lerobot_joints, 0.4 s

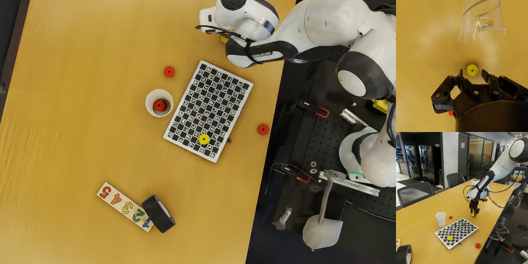R joints -37 34 15 -116 -17 149 -80, 551 -218 31, 0 -1 -100, -94 34 0, 56. Camera 488 219 1473, 3 -7 -100, -94 -35 0
{"j1.pos": -37.5, "j2.pos": 34.1, "j3.pos": 15.2, "j4.pos": -116.5, "j5.pos": -17.0, "j6.pos": 149.4, "j7.pos": -80.4, "grip.pos": 67}

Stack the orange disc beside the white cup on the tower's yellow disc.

{"j1.pos": -33.1, "j2.pos": 33.3, "j3.pos": 17.1, "j4.pos": -112.6, "j5.pos": -16.3, "j6.pos": 144.0, "j7.pos": -75.7, "grip.pos": 67}
